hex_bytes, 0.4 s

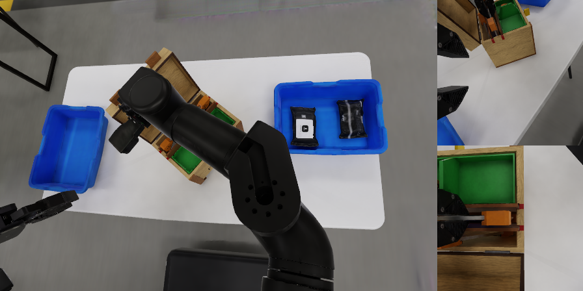R -236 681 224, -1 100 0, -75 -1 66, 5. L -475 567 21, 38 84 40, -77 52 -36, 39. Camera 855, -17 96 24, 99 17 0

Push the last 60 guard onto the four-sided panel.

7FF7FB8048137F47F1CE3800800800800800800A00
